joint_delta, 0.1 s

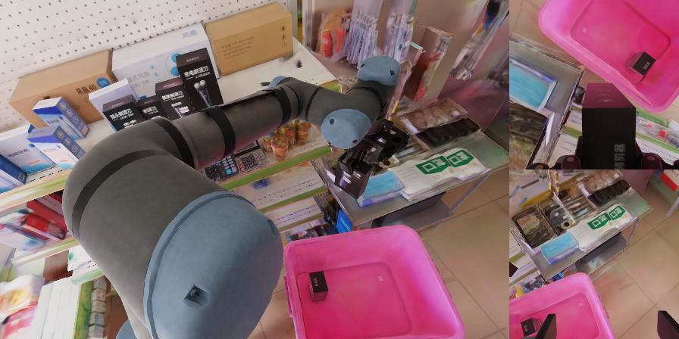R joints -72 -54 -111 -77 81 15, 378 -357 142, 49 -1 -87, 2 -100 2, 88. L joints -110 -114 -88 -68 90 99, 554 -40 -147, 0 0 -100, -87 48 0, 39. Camera 71 3 468, 53 31 -79, 31 -94 -16

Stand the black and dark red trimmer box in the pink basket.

L425434429637501572461
